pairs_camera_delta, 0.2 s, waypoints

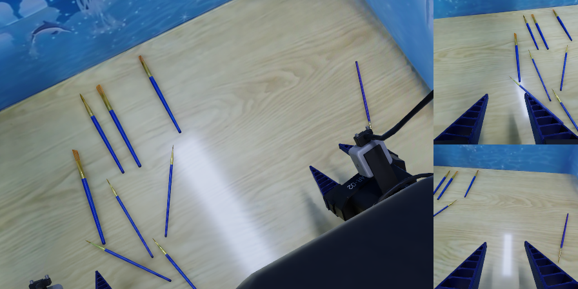R 178 22 793, -50 -45 74, 80 -57 19, 60. L -209 209 751, -26 -51 82, 94 -34 8, 58. Camera 874, 0 -30 -95

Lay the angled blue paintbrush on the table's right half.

R: position x=+9 y=-8 z=+3 rotation rx=+0.2 ry=+0.4 rz=-0.1 grip=-38 | L: position x=-4 y=-32 z=+19 rotation rx=-3.4 ry=+1.1 rz=-0.3 grip=-36
